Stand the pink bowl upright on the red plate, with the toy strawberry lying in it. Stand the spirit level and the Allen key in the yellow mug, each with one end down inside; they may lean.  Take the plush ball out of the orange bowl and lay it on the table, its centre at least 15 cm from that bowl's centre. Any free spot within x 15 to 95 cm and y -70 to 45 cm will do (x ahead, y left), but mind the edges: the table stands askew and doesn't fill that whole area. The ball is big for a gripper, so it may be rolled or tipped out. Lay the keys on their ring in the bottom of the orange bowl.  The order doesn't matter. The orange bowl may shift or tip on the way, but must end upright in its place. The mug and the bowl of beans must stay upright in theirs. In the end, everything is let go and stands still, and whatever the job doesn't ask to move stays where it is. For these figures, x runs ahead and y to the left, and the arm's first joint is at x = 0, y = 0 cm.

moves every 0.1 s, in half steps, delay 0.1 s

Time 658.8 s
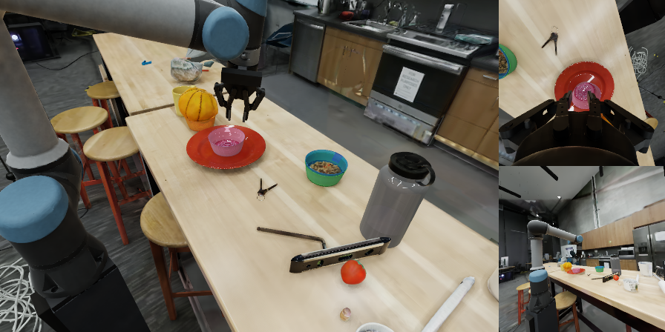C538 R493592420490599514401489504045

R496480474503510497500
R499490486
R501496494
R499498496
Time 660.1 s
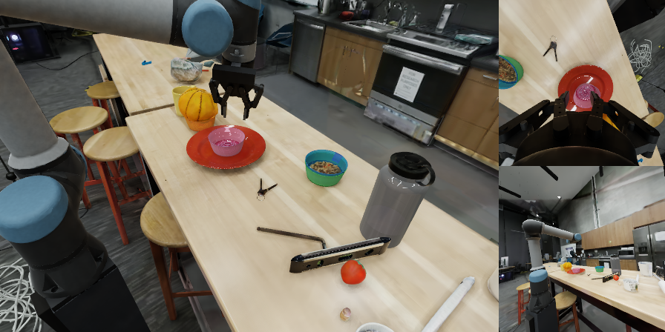C538 R494590417492598516401491510045

R584544457512534491500
R607556439517542486500
R622566419521552483500
R634572400522560480500
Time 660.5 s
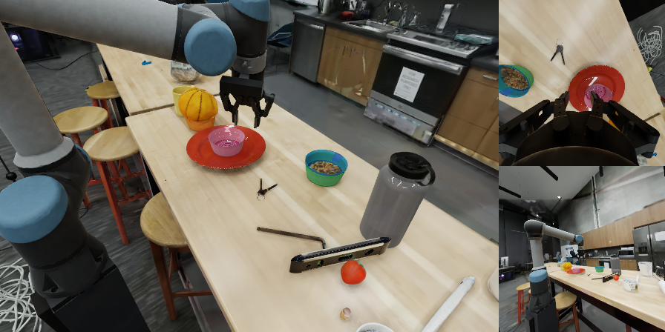C538 R502594412498598521403494521045

R639576378523566478500
R639576359525570475500
R634574340526572473500
R624570324528574471500
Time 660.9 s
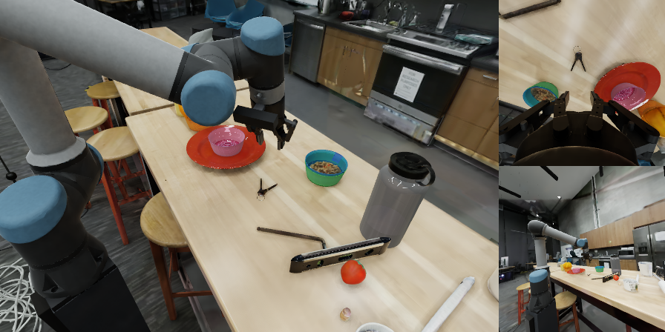C538 R519603399514595529411499546045

R609566313527574469500
R593558305527574467500
R573550301527572467500
R553542302525570467500
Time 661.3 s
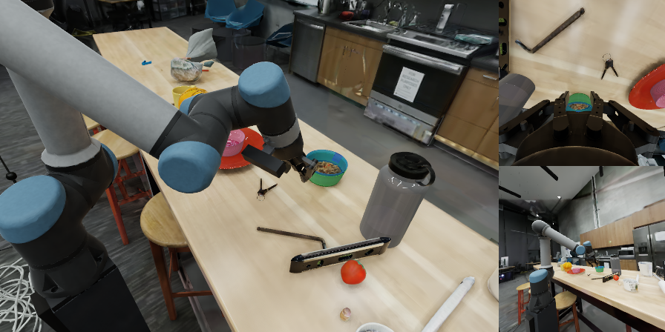C538 R533611377535588532430502571045

R534534307523566468500
R518526319521562468500
R505518332519556469500
R492512350516550472500
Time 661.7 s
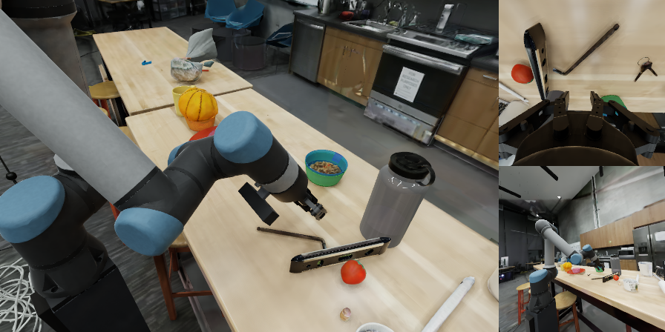C538 R538616352557577526455502590045

R487508369514544474500
R482504391511538479500
R483502414508530482500
R485500440507522488500
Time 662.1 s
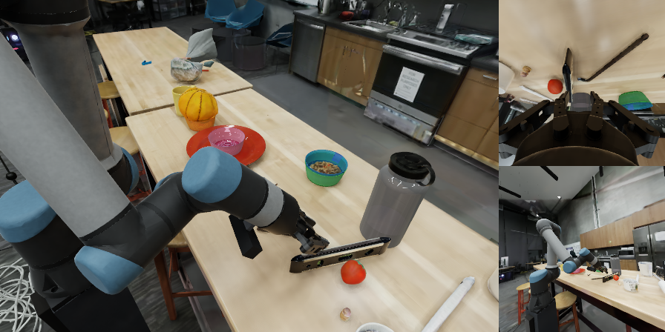C538 R537616338568570520471501596045

R491500461504514491500
R495502479503508495500
R498502490
R499502496
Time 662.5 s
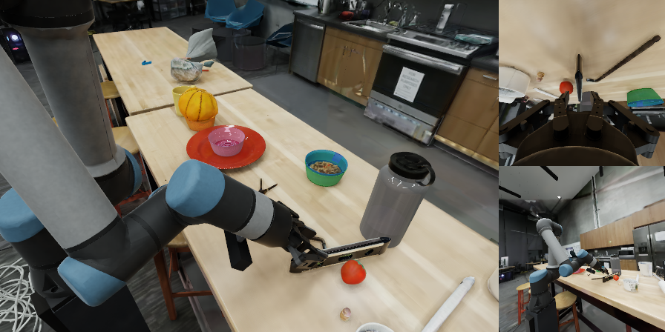C538 R536616332573567516478500598045

hold
hold
hold
hold
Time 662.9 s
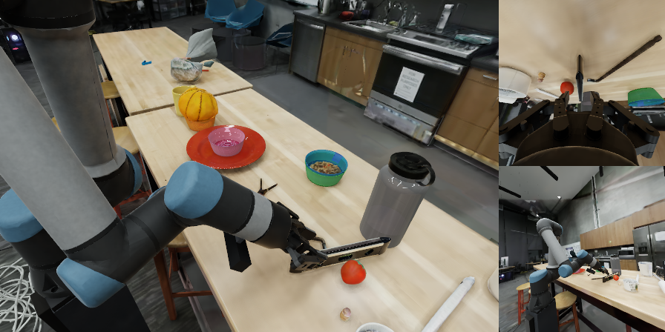C538 R535616332573566516479500598045

hold
R500512500
R500524498
R500534498
R500532498
R497536497
R497538497
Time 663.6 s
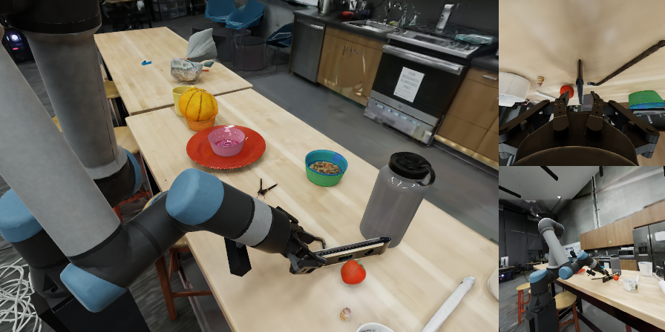C538 R535620331573567516479500598045

R497542497
R499534496
R500530498
R500526498
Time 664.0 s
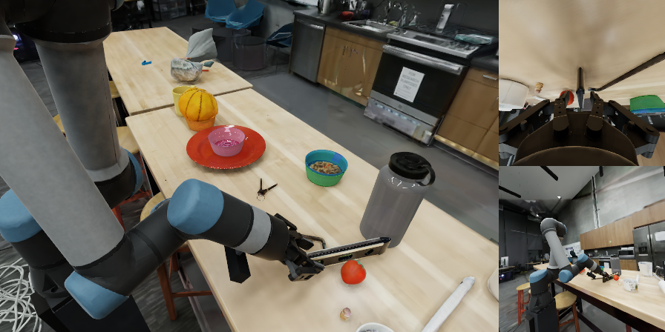C538 R535625331573567516479500598045

R500520500
R500518500
R500512500
R500508500
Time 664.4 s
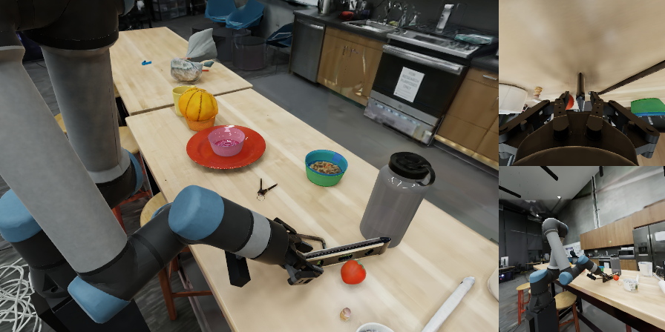C538 R535627331573566516479500598045

R500504500500500500460
R500502500500500500460
R500500500500500500460
hold
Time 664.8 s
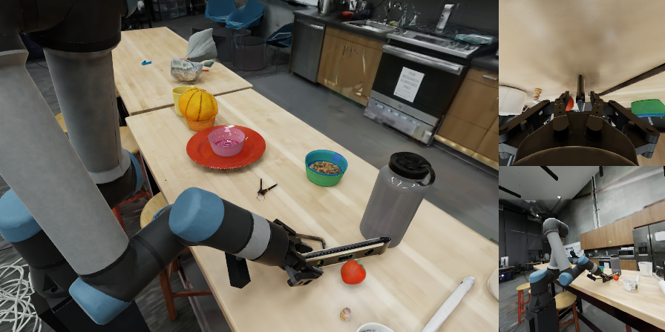C538 R535628331573566516479500598033

R500498500500500500467
R500498500500500500481
R500498500500500500485
R500498500500500500485
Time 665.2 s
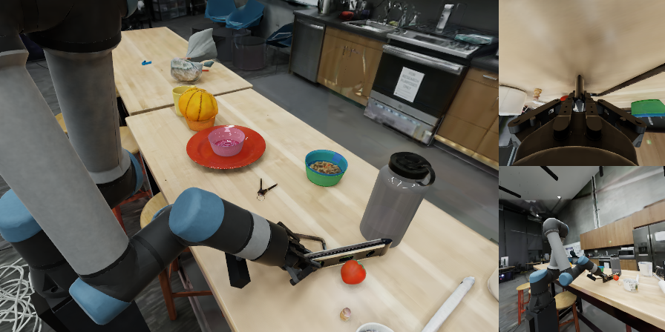C538 R535628331573567516478500598015

R500498500500500500485
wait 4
R480476495
R461454491
R438420507496496501490
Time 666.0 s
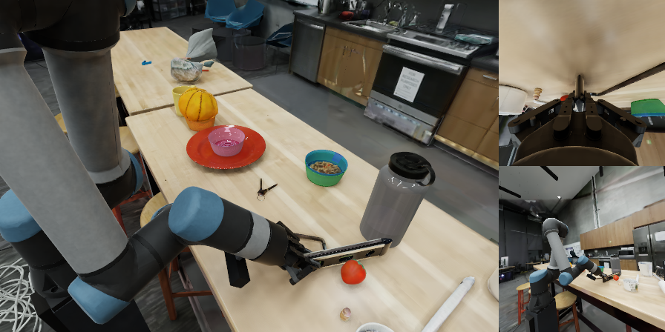C538 R535627331573567516479500598015

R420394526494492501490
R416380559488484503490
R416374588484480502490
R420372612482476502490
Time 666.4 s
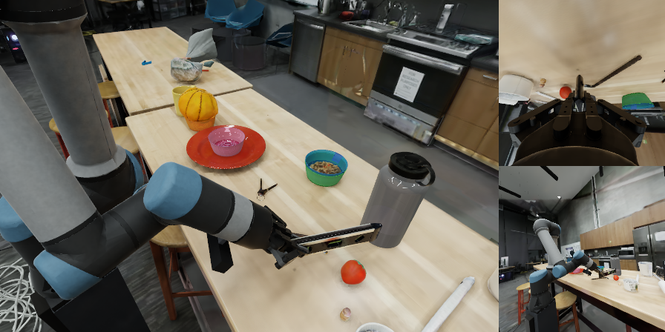C538 R526615333572567517476502597015

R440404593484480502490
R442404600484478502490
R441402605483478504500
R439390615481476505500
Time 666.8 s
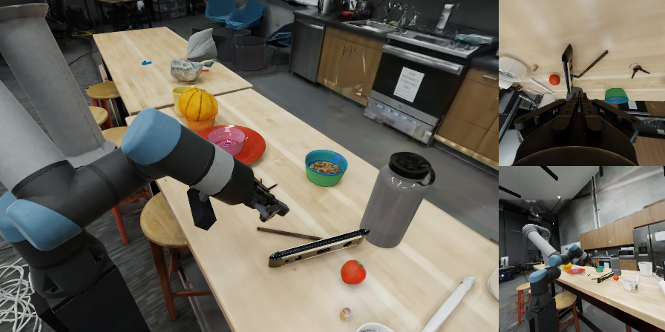C538 R518600346570569519466509594001

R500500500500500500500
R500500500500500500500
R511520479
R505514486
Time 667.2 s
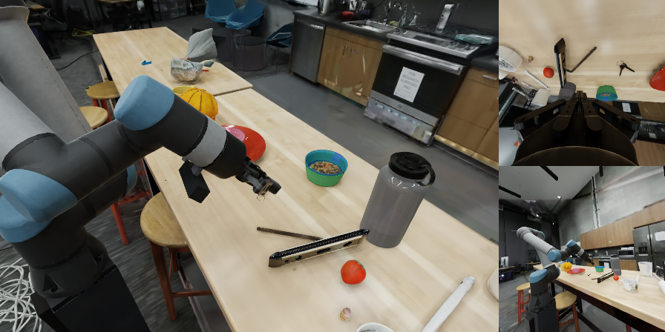C538 R515596351569570519463512592001

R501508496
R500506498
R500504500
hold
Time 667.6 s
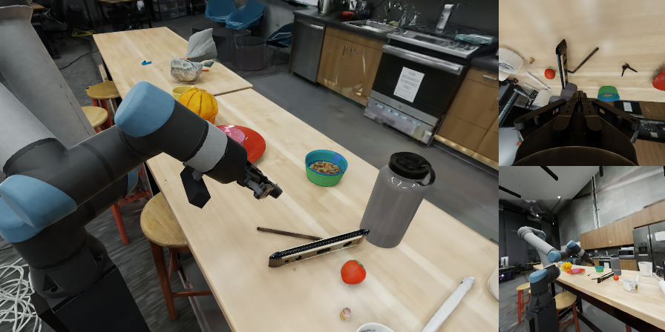C538 R516597350569570519464511592001

hold
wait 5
R504508493502502500540
R508516484506502499540
R511524477508504498540
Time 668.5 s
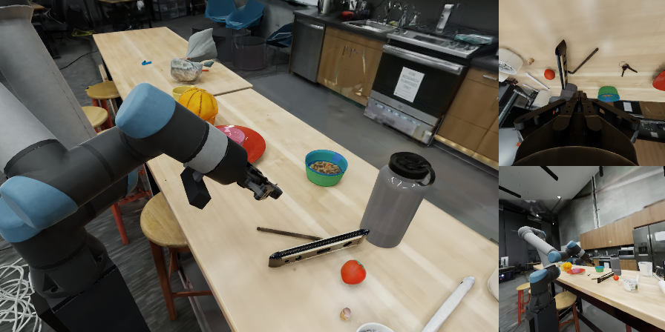C538 R516598350569570519464511593001

R511526477508504498540
R512528474510504498533
R514530472510506498518
R513532470510506498500
